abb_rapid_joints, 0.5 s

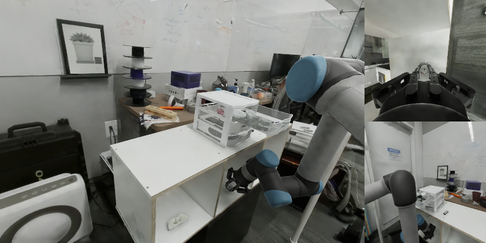R joints -206 -21 108 -205 -82 64, 628 -114 37, 47 -7 -88, -88 -6 -47, 22. Camera 266 533 653, 71 -59 -39, -61 -79 8
MoveAbsJ [-205.6,-20.7,108.2,-204.9,-81.9,64.1], vmax, fine, tool0;
g_MoveTo 22.2;

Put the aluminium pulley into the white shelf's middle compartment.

MoveAbsJ [-205.3,-20.5,107.8,-205.1,-82.7,64.4], vmax, fine, tool0;
g_MoveTo 3.7;
